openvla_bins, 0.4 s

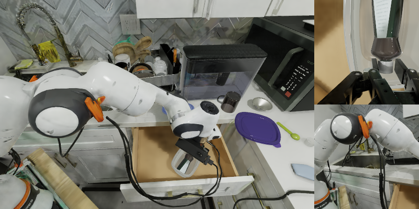R 179 247 771, 0 71 71, -79 -43 43, 33. Camera 566, 0 -71 -70

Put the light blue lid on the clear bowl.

127 112 112 128 128 128 93
